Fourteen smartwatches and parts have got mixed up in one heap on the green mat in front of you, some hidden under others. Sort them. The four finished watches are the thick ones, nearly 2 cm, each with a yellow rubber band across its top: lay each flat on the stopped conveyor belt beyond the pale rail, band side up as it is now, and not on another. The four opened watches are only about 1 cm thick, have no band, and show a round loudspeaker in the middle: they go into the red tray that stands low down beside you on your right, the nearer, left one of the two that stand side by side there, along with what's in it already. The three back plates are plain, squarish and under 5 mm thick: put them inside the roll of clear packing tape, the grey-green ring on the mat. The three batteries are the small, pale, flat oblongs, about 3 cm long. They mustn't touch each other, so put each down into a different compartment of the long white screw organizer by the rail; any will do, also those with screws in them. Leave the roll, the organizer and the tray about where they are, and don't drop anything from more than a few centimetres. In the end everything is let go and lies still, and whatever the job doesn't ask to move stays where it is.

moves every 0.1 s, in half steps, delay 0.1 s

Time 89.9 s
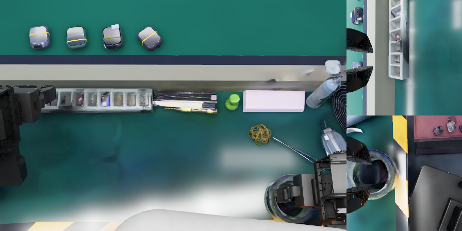C573 R565705267500600500400500500038e620608218 L430692326500584555400499501024e372588249

R499510498498500501514
R499504498498500501509
R497500499500500500507
R500498500
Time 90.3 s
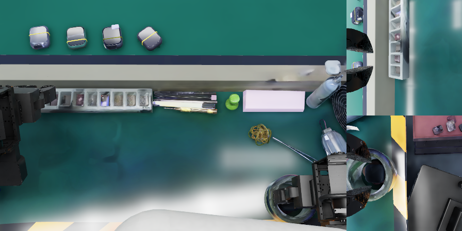C573 R565707267500600500400500501046e620609219 L430692326500584555400499501024e372588249

R500480500
R500462500
R499438503
R501422502
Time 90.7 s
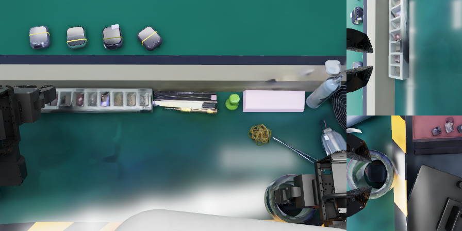C573 R565702266500600499400500501046e620607218 L430692326500584555400499501024e372588249

R502434506
R500452506
R501476502
R501492502
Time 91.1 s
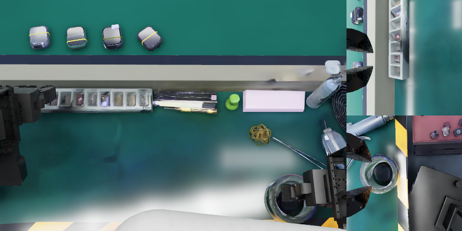C573 R565691267500600500400500501046e622602217 L430692326500584555400499501024e372588249

hold
hold
hold
hold
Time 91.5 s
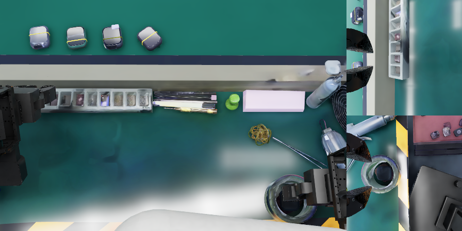C573 R565690267500600500400500501046e622602217 L430692326500584555400499501024e372588249

hold
hold
hold
hold
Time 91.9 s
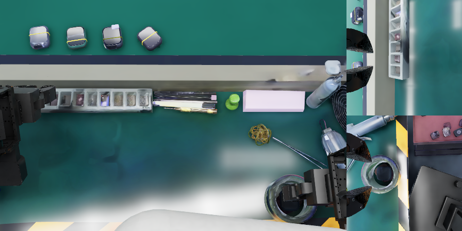C573 R565690267500600500400500500046e622602217 L430692326500584555400499501024e372588249

hold
hold
hold
hold
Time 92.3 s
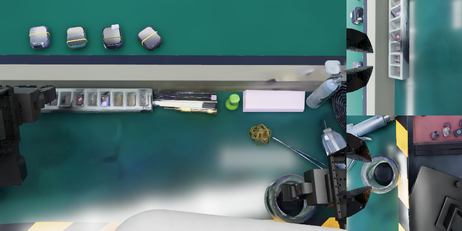C573 R565690267500600500400500500046e622602217 L430692326500584555400499501024e372588249

done
